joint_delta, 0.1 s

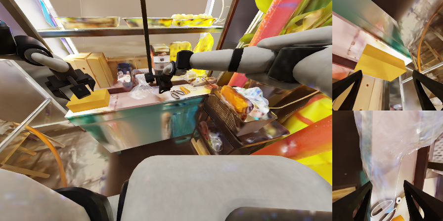R joints -82 20 -73 -89 18 30 -44, 558 99 99, 29 39 -87, 87 28 42, 55. L joints -89 87 -76 -93 -20 -39 -68, 413 445 163, 19 23 -95, -77 64 1, 90. Torso joints 403. Base. Camera 63 60 411, 70 0 -71, 0 -100 0

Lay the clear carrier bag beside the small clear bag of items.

R526447507566462461488496 L500500500500500500500499 B500500500
